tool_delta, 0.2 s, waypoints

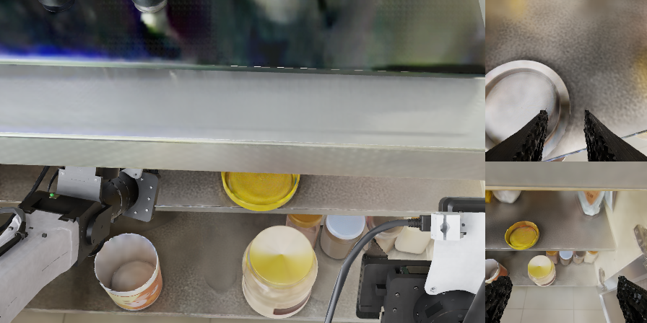R 175 547 231, 3 55 84, 100 0 -3, 94. L -148 764 441, 20 73 65, 96 -1 -29, 35. Camera 1099, 0 85 52, 100 0 0

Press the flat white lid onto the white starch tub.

R500500500 L497497517500494500499
